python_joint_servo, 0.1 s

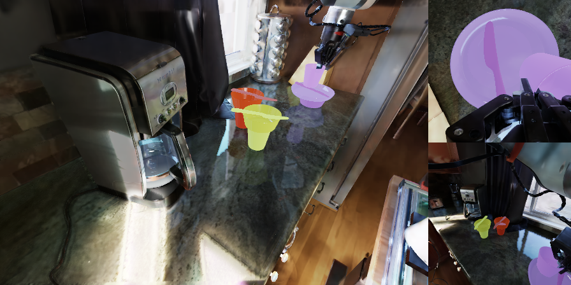R joints -22 23 -24 -93 17 111 -37, 499 -419 164, 3 11 -99, 25 96 12, 3. Camera 260 548 450, 52 -61 -61, -76 -65 1
arm.servo_j([-0.385, 0.398, -0.418, -1.630, 0.296, 1.944, -0.641])
arm.gripper.move(0.003)

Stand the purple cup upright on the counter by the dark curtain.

arm.servo_j([-0.387, 0.411, -0.419, -1.610, 0.294, 1.933, -0.634])
arm.gripper.move(0.000)
